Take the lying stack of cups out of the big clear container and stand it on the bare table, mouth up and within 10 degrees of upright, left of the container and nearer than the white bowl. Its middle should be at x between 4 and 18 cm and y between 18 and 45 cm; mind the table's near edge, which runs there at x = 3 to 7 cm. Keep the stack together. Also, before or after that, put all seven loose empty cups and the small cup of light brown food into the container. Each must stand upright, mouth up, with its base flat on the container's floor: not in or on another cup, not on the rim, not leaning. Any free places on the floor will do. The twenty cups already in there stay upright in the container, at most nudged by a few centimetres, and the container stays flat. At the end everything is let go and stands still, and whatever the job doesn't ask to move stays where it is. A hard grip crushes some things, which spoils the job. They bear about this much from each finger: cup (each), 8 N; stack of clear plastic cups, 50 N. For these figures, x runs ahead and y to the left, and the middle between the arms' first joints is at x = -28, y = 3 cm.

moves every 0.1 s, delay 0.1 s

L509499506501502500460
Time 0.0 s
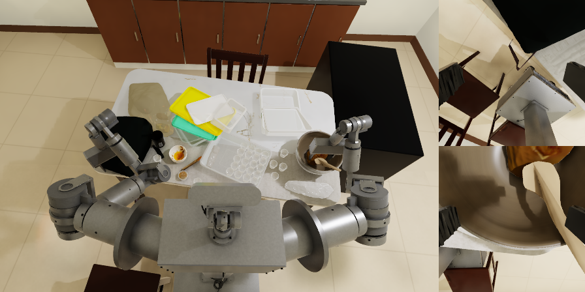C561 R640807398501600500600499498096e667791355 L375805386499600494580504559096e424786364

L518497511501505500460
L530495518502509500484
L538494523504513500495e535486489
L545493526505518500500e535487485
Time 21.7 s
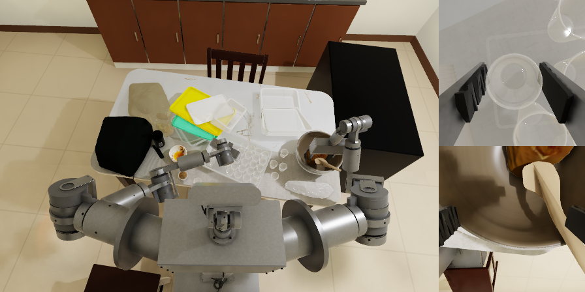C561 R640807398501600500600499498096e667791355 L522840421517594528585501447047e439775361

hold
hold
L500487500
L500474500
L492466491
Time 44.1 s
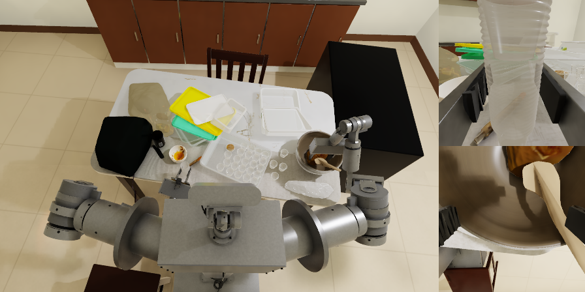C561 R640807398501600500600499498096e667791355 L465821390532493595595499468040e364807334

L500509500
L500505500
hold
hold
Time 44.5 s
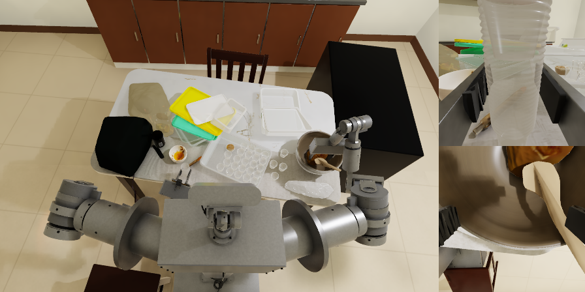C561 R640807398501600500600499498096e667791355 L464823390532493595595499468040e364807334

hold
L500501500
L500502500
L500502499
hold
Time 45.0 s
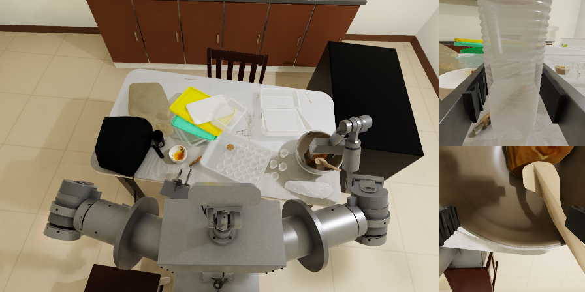C561 R640807398501600500600499498096e667791355 L464823390532493595595499468040e365807334

L500502500
L500502500
L500502500
hold
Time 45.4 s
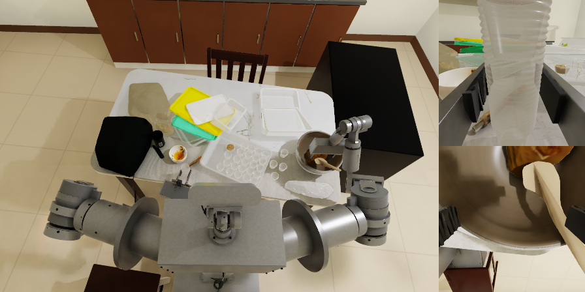C561 R640807398501600500600499498096e667791355 L464824390532493595595499468040e365807334

L500502500
L500503500
L500503500
hold
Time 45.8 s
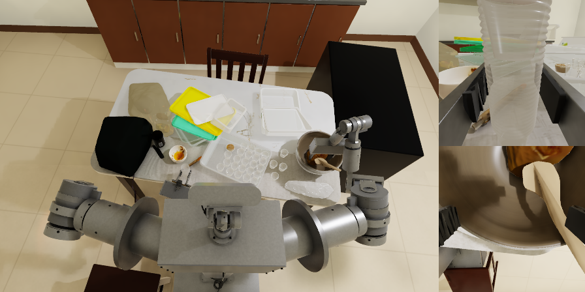C561 R640807398501600500600499498096e667791355 L464825390532493595595499468040e365807333

L500501500
L500502500
L500503500
L500500500
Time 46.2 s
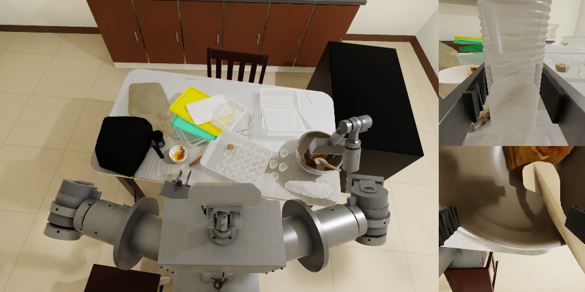C561 R640807398501600500600499498096e667791355 L464826390532493595595499468040e365807333

L500500500
hold
L500500500
L500499500
hold
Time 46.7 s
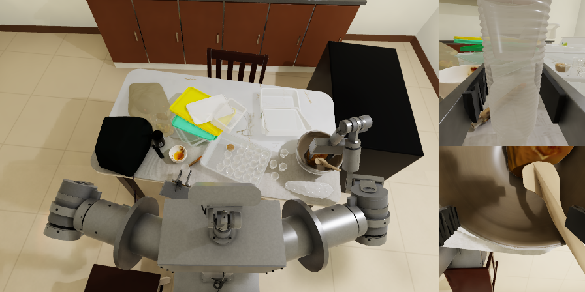C561 R640807398501600500600499498096e667791355 L465825390532493595595499468040e365807333

hold
hold
L500500500500500500533
L500500500500500500533
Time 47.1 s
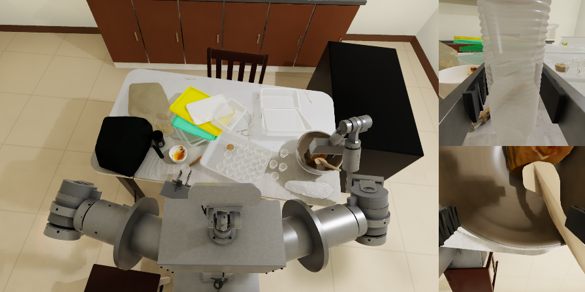C561 R640807398501600500600499498096e667791355 L465825390532493595595499468062e365807333

L500500500500500500510
hold
hold
hold
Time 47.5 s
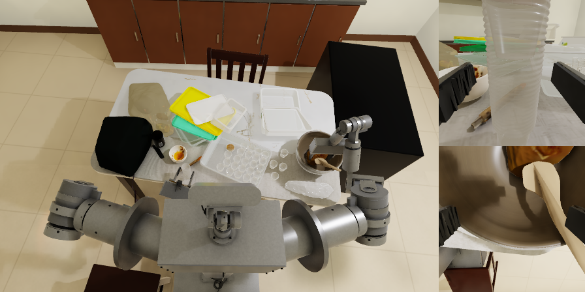C561 R640807398501600500600499498096e666791355 L465825390532493595595499468072e365807333

R488500501501496501460 L497500490
R476500503502493501460 L493500480
R462500504504486502483 L487496466
R452500505505479503495e486500510 L482492457
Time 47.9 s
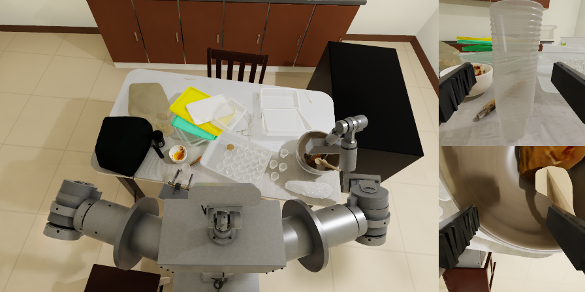C561 R630807400499600503599501510059e662792357 L461824381532493595595499468072e362808329

R449500506506474504500e489498510 L479485463
R451500506507473504500 L478477473
R450504505507472504500 L482479482
R451509504507471504500 L487485488
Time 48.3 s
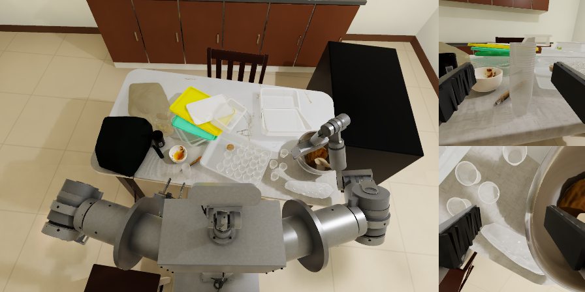C561 R611807402491599510589504545057e657793359 L453817370532493595595499468072e355807324

R458522503507472504500 L494493494
R462534503507473504500 L499499498
R472535501505479503500
R480532500503485502500
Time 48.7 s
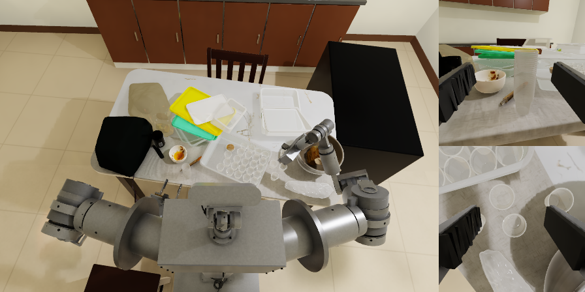C561 R592818405479597515563501578057e655796355 L451814368532493595595499468072e353807323

R486525500502490501500
R490518499501494501500
R495510499500497500500
R499503499
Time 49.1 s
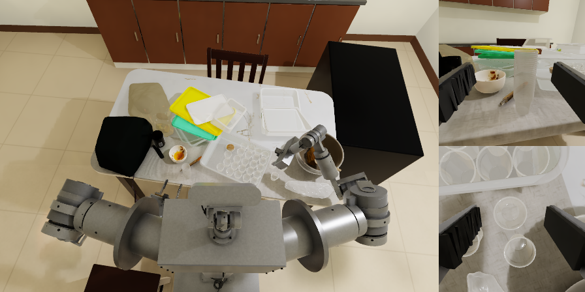C561 R587827405475596515552500586057e656799351 L451814367532493595595499468072e353807323

hold
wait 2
R498510500
R496520501
R498521500
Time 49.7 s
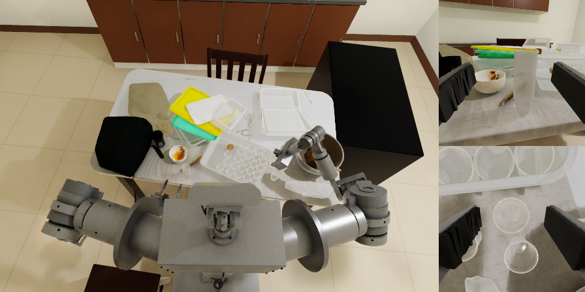C561 R586830405475596515552500586057e656800350 L451814367532493595595499468072e353807323

R499520499
R500517499
R501514499
R501510499
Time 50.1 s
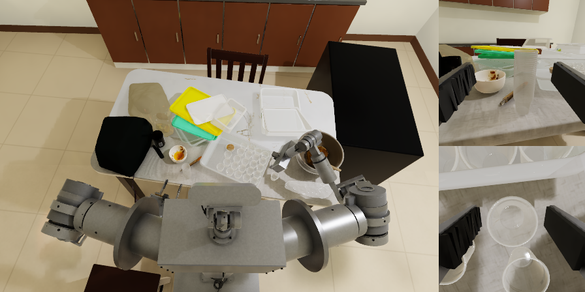C561 R585838405475596515551500586057e657801346 L451814367532493595595499468072e353807323

R500507499
R500504500500500500482
R500501500500500500482
R500500500500499500493
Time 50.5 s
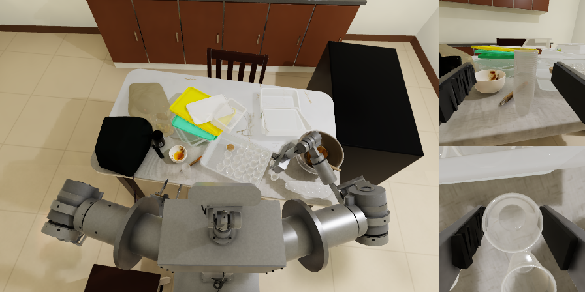C561 R585841405475596515552500586044e658802345 L451814367532493595595499468072e353807323

hold
hold
hold
R500491500
R500482500
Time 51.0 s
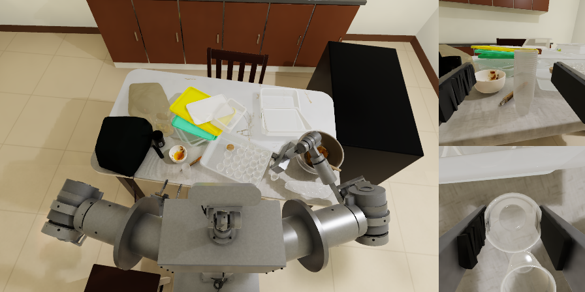C561 R585840405475596514551500586041e657801345 L451814367532493595595499468072e353807323

R500471501
R499464501
R499468502
R499474502
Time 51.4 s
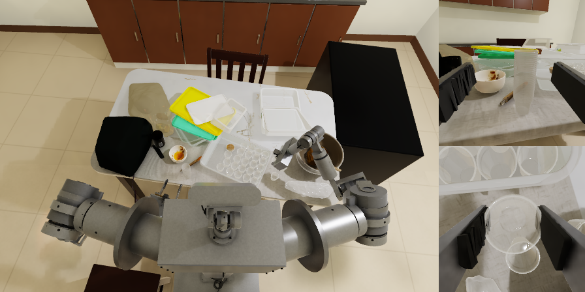C561 R586828405476596514551500586041e655799351 L451814367532493595595499468072e353807323

R499486501
R499496501
hold
hold
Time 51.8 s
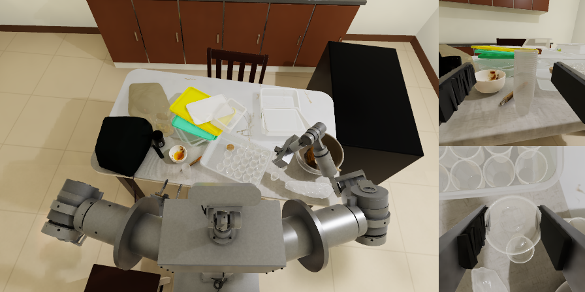C561 R585823405475596515551500586041e653798354 L451814367532493595595499468072e353807323

hold
R489498501
R479497502500498500500
R464494504500495501500
R453493505500494501500
R446494506501492500500
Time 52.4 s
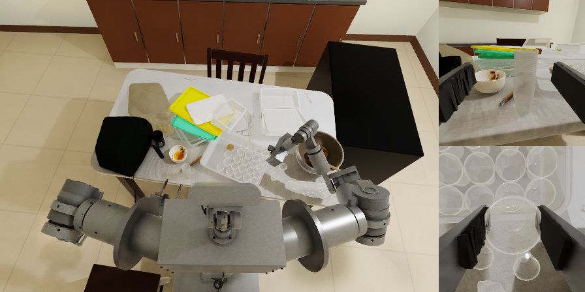C561 R574821407474596513547500588041e644797359 L451814367532493595595499468072e353807323

R440496506501490500500
R438498506500489500500
R439498506500488500500
R439498506500488500500
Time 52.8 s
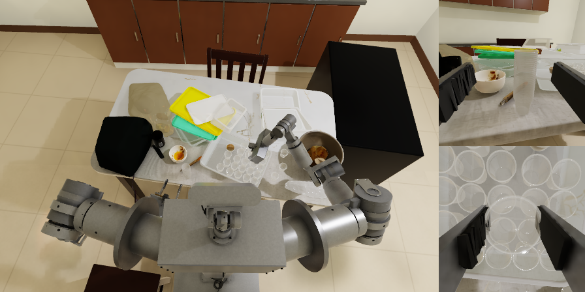C561 R548820410473596510533500594041e625792366 L451814367532493595595499468072e353807323

R438499506500488500500
R439499505500490500500
R442499505500491500500
R452504504500493500500
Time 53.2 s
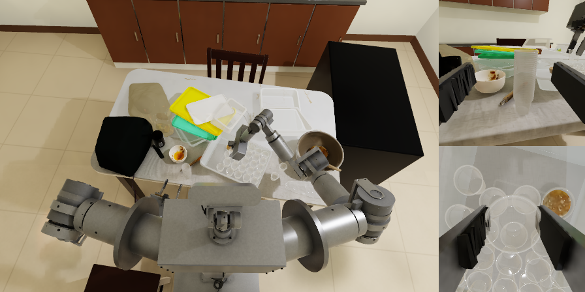C561 R522820413471596505518500598041e605784371 L451814367532493595595499468072e353807323

R463509503500495500500e467489494
R480514501500497500500e480499491
R493518498
R500511499
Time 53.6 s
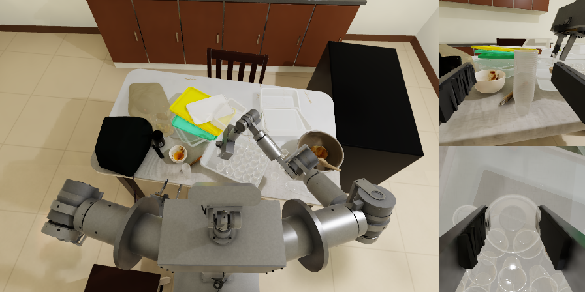C561 R509825415471596503512500599041e594780370 L451814367532493595595499468072e353807323

R501503500
hold
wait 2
R500510500
R499520500
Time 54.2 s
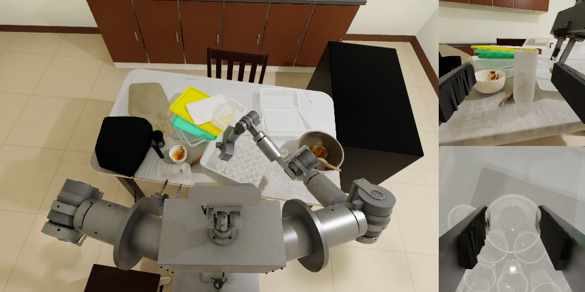C561 R509829415471596503512500599041e594781369 L451814367532493595595499468072e353807323

R500522499
R500520499
R500516499
R500513499
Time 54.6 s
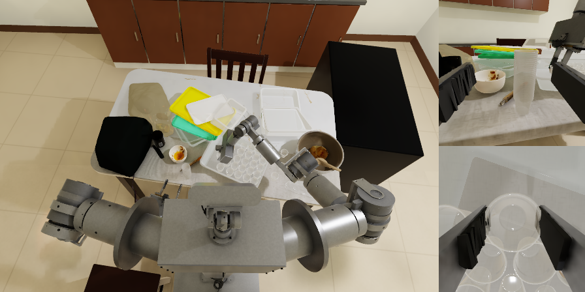C561 R509836415471596503512500599041e594783367 L451814367532493595595499468072e353807323

R500509500
R500505500
R500503500500499500508e496503494
R500502500500499500508e496503494
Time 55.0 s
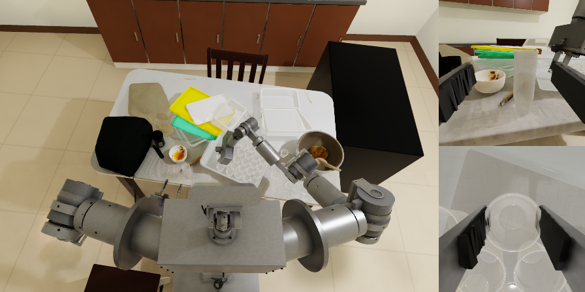C561 R509840415471596503511500599046e594784366 L451814367532493595595499468072e353807323

R499501499
hold
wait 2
R500488500
R500476500
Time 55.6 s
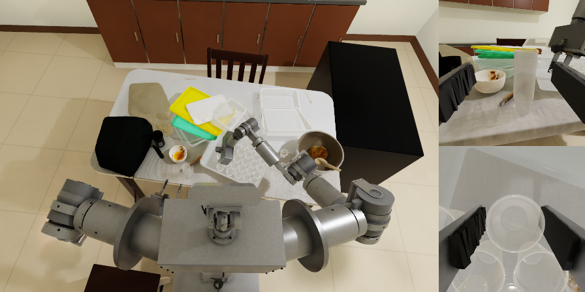C561 R509839415471596503511500599048e594785365 L451814367532493595595499468072e353807323

R510466499500505500500
R520460498500511500500
R538476496500520500500
R553494494500527500500
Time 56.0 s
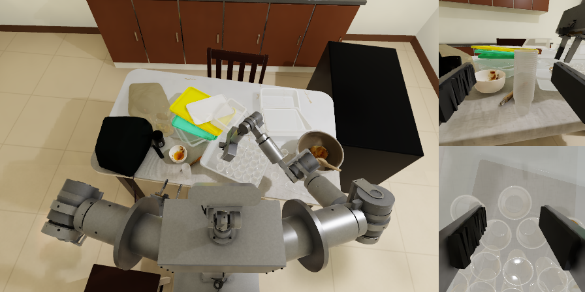C561 R516825413472596506524500597048e597785366 L451814367532493595595499468072e353807323

R555501493500530500500
R549504494499530500500
R546503494499530500500
R545502494500530499500
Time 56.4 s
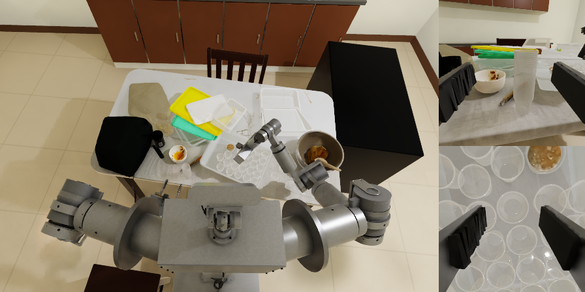C561 R538825410478596517564501577048e609796359 L451814367532493595595499468072e353807323

R543502494500530499500
R542503494499530500500
R542503494499530500500
R543502494500530500500
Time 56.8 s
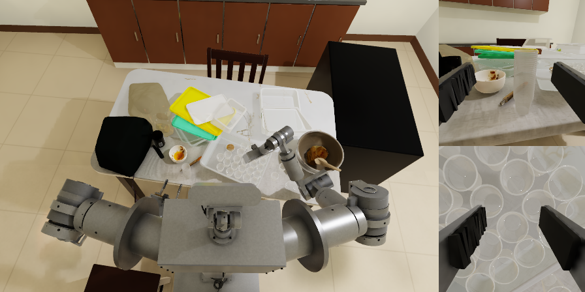C561 R557825408489596525592501539048e615802351 L451814367532493595595499468072e353807323

R544502493500530500500
R545502493499530500500
R548502493499530500507
R552503492499530500507
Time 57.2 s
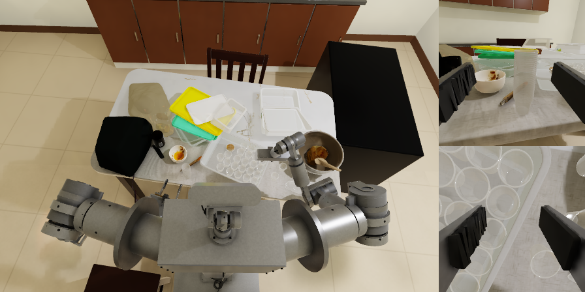C561 R577826405501596526600501493051e620806344 L451814367532493595595499468072e353807323

R546503493499523500500
R540502495500517499500
R530501496500512499500
R522501497500508500500
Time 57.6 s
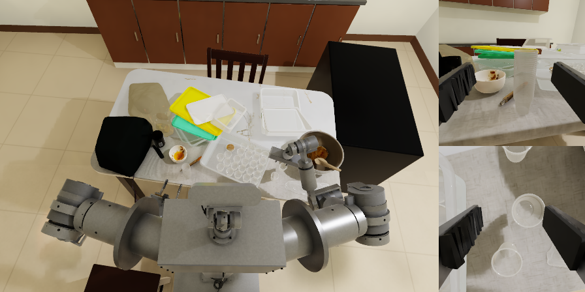C561 R596827402510597524592500461055e626808340 L451814367532493595595499468072e353807323

R511501498500504500500
R503500499
hold
hold
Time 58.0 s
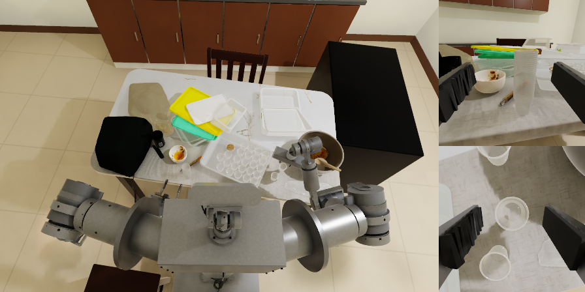C561 R600827401511597523590500457055e628809338 L451814367532493595595499468072e353807323

hold
R500510500
R500521501
R501523500
R501521499
R500517499
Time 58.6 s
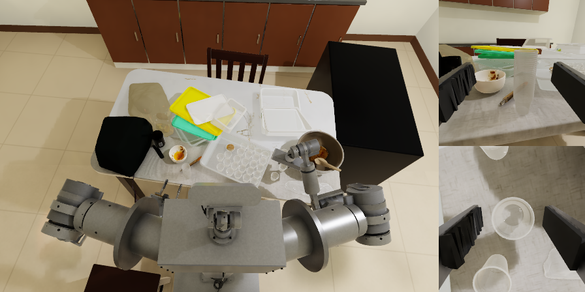C561 R600835402511597523590500457055e630810334 L451814367532493595595499468072e353807323

R500514499
R500510499
R501507499
R501504500500500500484
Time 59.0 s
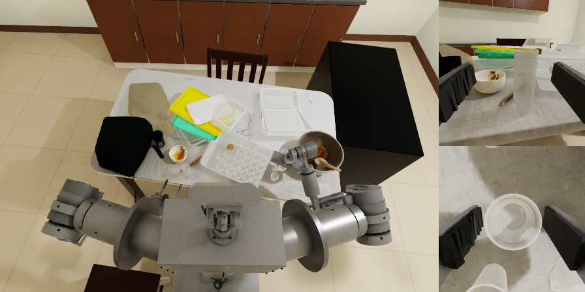C561 R600841401511597523590500457055e631811330 L451814367532493595595499468072e353807323

R500501500500500500484
R500500500500500500494
hold
hold
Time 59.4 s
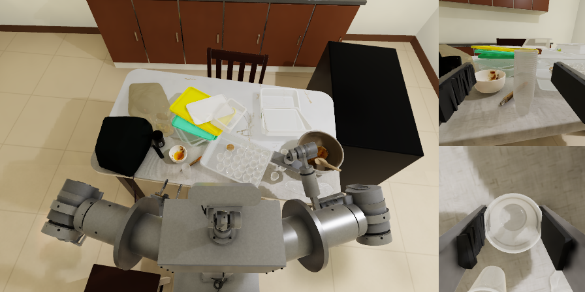C561 R600841401511597523590500457041e631811330 L451814367532493595595499468072e353807323

hold
R500492500
R500485500
R499477501
R499472501e499493522
R500475502e501493521
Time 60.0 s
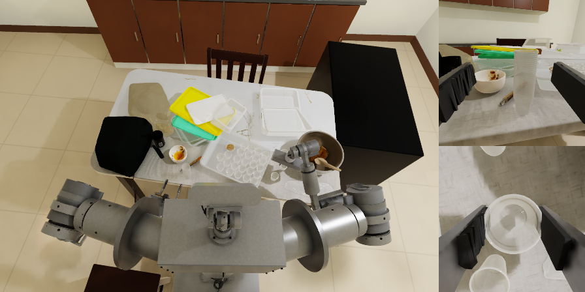C561 R600832401511597523590500457041e630810335 L451814367532493595595499468072e353807323

R501479502
R500489501
R499497501
hold
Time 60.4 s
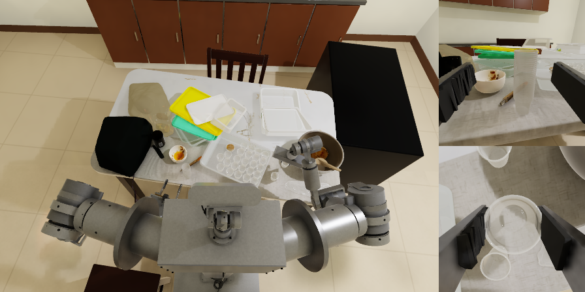C561 R600826401511597523590500457041e629808340 L451814367532493595595499468072e353807323

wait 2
R490496501500498500500
R480493503500496500500
R466488506500491500500
R455485508500486500500
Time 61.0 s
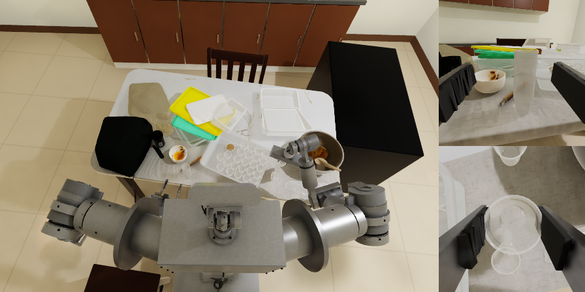C561 R594824402510597524592499462041e625806343 L451814367532493595595499468072e353807323

R446488509500481501500
R440492510500478501500
R440496510500476500500
R440499509500474500500
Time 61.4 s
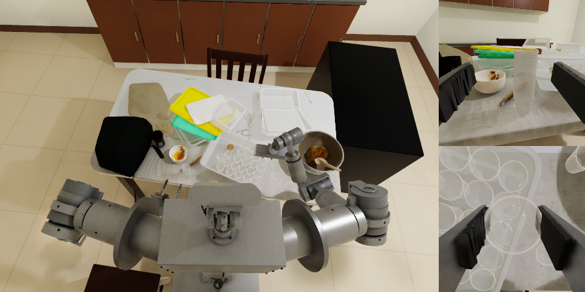C561 R567820407501597525600500496041e612801351 L451814367532493595595499468072e353807323

R440499509500473500500
R439499509500472500500
R438499509500473500500
R438499509500473500500
